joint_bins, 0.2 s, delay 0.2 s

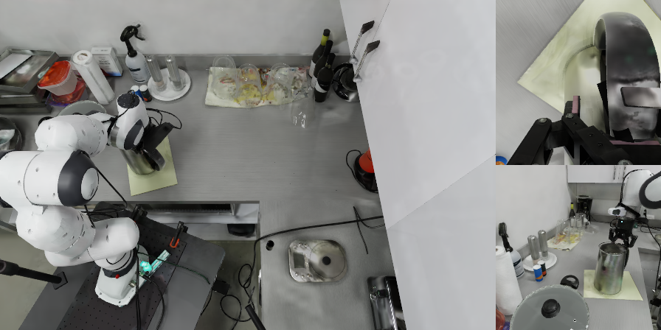R joints 35 -5 -20 -150 11 150 -73, 426 131 189, 3 15 -99, -98 20 0, 65. Camera -43 -504 1328, 42 16 -89, 35 -93 0

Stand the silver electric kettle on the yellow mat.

128 128 128 128 128 128 128 199
